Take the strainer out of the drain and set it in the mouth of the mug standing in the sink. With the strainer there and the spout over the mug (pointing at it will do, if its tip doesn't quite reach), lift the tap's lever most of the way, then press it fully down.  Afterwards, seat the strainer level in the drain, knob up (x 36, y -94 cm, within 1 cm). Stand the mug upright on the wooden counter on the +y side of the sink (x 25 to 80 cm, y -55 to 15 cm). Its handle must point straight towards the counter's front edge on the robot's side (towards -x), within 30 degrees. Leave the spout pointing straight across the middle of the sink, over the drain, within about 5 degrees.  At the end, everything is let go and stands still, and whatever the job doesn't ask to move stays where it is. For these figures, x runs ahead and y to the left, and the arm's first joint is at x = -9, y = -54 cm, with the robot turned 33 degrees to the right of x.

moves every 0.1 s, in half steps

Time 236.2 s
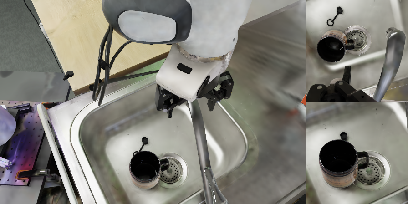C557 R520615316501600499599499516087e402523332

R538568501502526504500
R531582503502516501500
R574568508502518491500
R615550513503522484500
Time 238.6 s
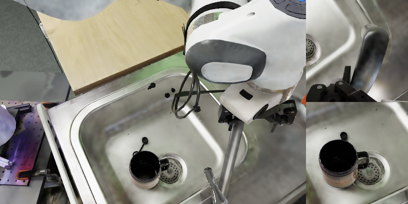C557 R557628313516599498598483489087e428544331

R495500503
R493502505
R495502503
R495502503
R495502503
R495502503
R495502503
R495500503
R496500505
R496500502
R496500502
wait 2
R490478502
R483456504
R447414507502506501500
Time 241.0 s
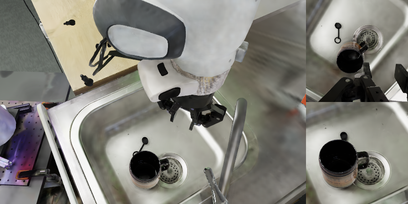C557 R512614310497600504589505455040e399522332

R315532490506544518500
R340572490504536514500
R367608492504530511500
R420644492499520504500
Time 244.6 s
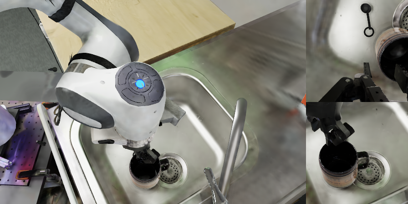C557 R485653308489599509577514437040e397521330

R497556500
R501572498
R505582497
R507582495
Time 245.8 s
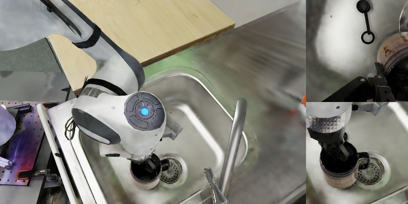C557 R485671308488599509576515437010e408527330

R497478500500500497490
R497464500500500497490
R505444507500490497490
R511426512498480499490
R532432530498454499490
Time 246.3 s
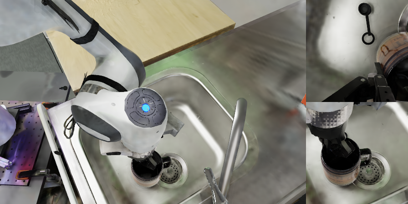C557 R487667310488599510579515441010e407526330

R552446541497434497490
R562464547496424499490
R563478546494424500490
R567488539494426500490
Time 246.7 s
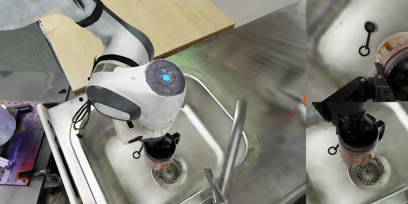C557 R494662317488599507594514468010e407526332

R571494531494428500490
R571496524493432502490
R570498520493434502490
R570498520493436502490
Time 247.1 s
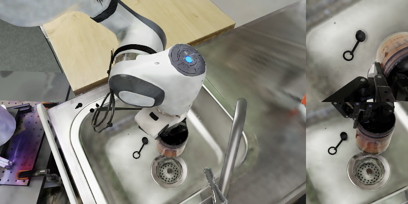C557 R504662324487599502599513506010e414530334

R571498521493438502490
R561502518493448502490
R552506513494458500490
R537518503493472499490
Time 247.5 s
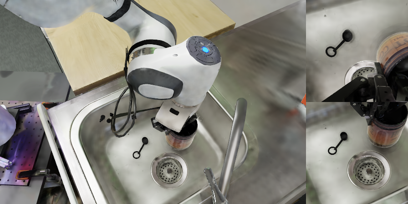C557 R511665328487599499595513529010e419535334

R525528495492482501490
R516528490492488501490
R516524490491492498490
R518516491493494496490
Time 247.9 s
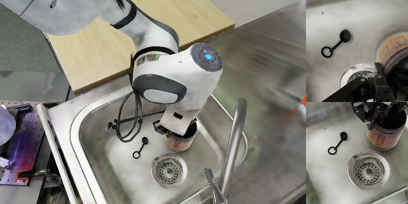C557 R511670328485599499593515533010e422538334

R519510493493494496490
R518506491493494496490
R516506493493496496490
R515506492493496496490
R515506492493496496490
R514506493493496496490
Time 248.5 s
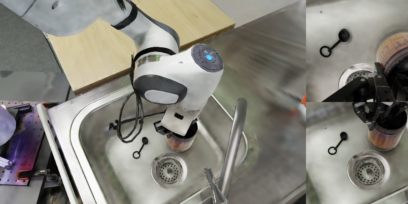C557 R512670328485599499593515533010e423538335

R514506493493496496490
R514506493493496496490
R510506495494498498490
R505506497
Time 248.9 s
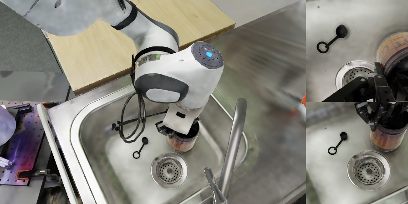C557 R514670328486599496592514536010e423538335

R501506496
R501506496
R500506497
R498502499
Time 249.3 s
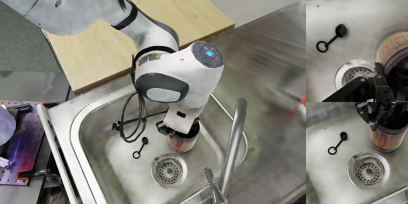C557 R514670328487599496592514536010e423538335

R499500502500500500490
R499498502500500500522
R497498500502500501522
R497498500502500501521
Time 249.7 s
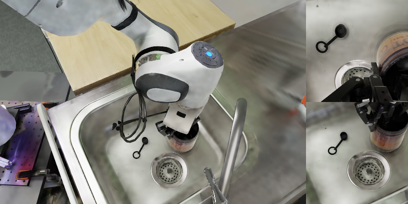C557 R514671328487599495592514536024e423539335

R499496502502500501512
R497470500
R496444502
R491402495501502498500
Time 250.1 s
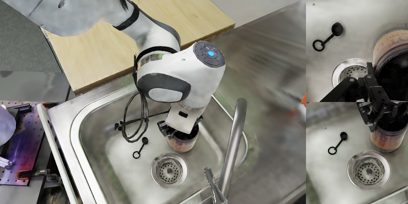C557 R516669328488599495592513536031e423538335

R483366489503506500500
R471376439504530493500
R462402394506554484500
R454464382507560482500
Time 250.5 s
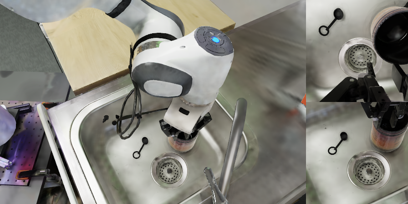C557 R518655320493600495596508525031e417533334

R450516392510558482500
R455590441510540488500
R463642485508522494500
R474662512507512498500
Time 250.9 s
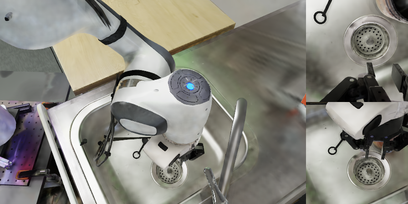C557 R513666304500600497600500503031e418534329

R483664520506506500500
R490620518507504501500
R494576516508504499500
R501544514507504498500
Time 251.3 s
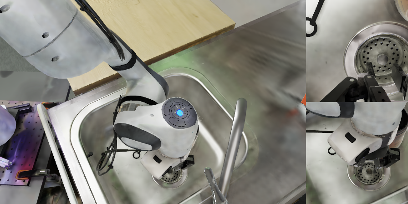C557 R511687305499600497600501502031e427543329

R505528512507504498500
R504516514507502498500
R502508513508502499500
R501500514508502499500
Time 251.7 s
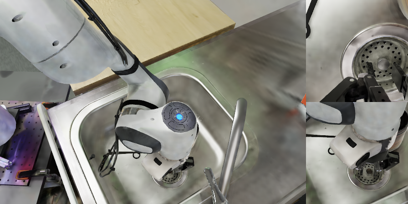C557 R512691305499600497600501502031e429546329

R501496514508502499500
R500494513507502498500
R500494513508502499500
R497500510507502498500
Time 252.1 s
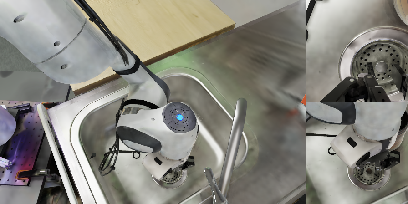C557 R512691306500600498600500501031e429546329

R496504505
R496512502
R496518502
R496522502
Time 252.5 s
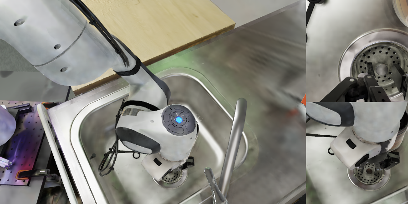C557 R512692306500600500600500500031e430546328

R497524500
R498518499
R500510497
R501504498
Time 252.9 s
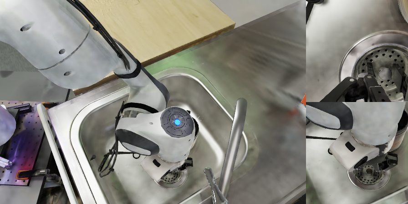C557 R511694307500600500600500500031e430548328

hold
hold
hold
hold
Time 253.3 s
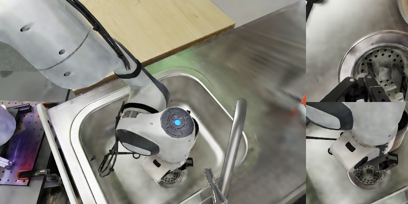C557 R512694307500600500600500500031e430548328

hold
hold
hold
hold
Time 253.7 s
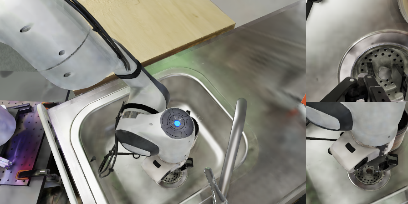C557 R512694306500600500600500501031e430548328

R500500500500500500468
R500500500500500500468
R500500500500500500472
R502500501500500500482
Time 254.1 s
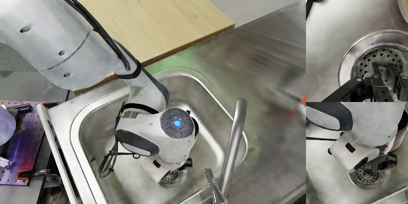C557 R512694306500600500600500501017e431548328

R502500501500500500483
R502500501500500500483
R502476501
R502454501
R500388500
R493328502
R489290501
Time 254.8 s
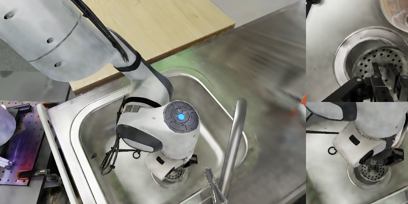C557 R515683306502600501600498501017e426543328

R477278502
R474306518498500506490
R474342530496500507490
R486402556495500509490
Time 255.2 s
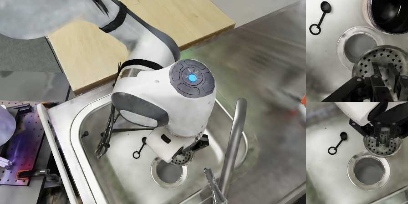C557 R517654310504600503600496502017e414531330

R500448574492502509490
R505478565492504509490
R505494546492504509490
R499498517492504509490
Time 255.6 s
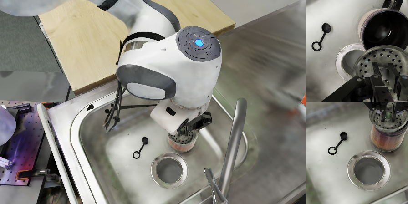C557 R519650321503600504600497503017e412530334

R495498496491506508490
R492498488492506506490
R490496487492506506490
R489494488492506506490
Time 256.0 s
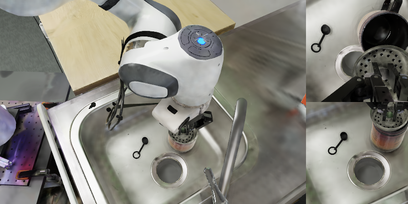C557 R520651322503600503600497503017e413530334

R489494488492506506490
R491494489495504506490
R495496493
R497496497
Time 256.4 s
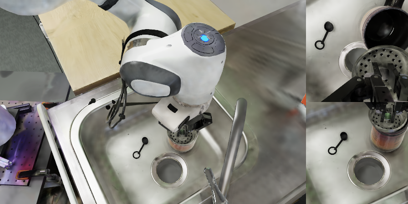C557 R519650320500600501600500501017e413530334

hold
hold
hold
hold
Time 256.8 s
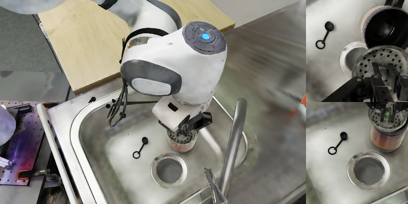C557 R519650321500600500600500501017e413530335

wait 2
R509506521
R518512541
R526528559
R531540568
R527552552
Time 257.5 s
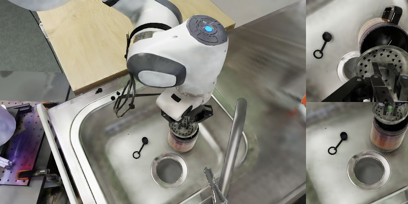C557 R520653328498600500600502501017e415532337

R522556532
R521542512
R519524503
R516510503502502494490
